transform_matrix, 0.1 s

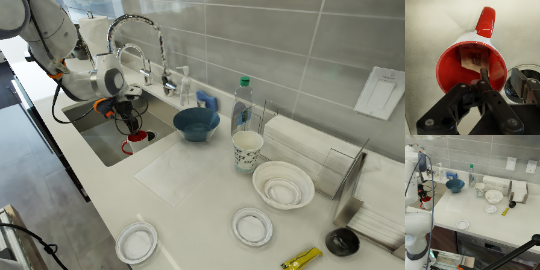R 565 288 -61, 3 -8 -100, 12 99 -7, 35. Camera 221 -464 497, 57 54 -62, 66 -75 -4
matrix: -0.992 0.122 0.032 0.565 0.119 0.990 -0.076 0.288 -0.041 -0.071 -0.997 -0.061; gripper: 0.035

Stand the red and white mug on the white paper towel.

matrix: -0.996 0.092 -0.010 0.561 0.093 0.993 -0.079 0.293 0.003 -0.080 -0.997 -0.069; gripper: 0.036
